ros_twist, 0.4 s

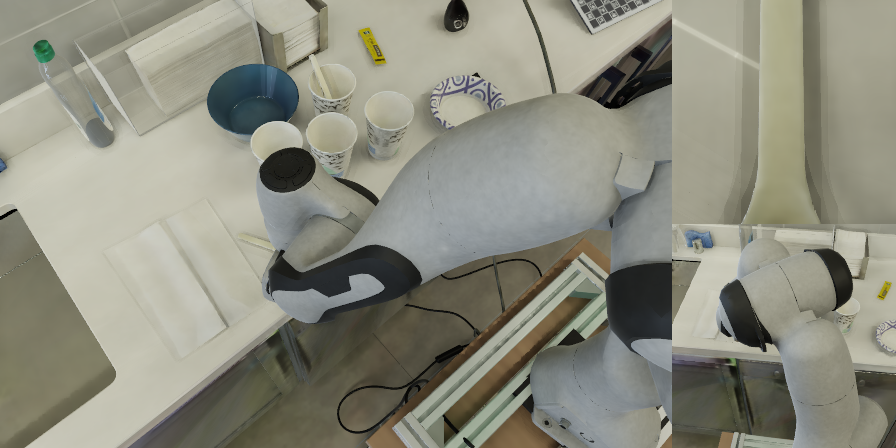R 454 232 11, 1 -1 -100, 47 -88 1, 58. Camera 173 396 780, 34 -29 -89, -64 -77 1

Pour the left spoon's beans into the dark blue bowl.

twist: {linear: {x: -0.001, y: 0.000, z: 0.000}, angular: {x: 0.00, y: 0.00, z: 0.00}}
gripper: {position: 0.049}
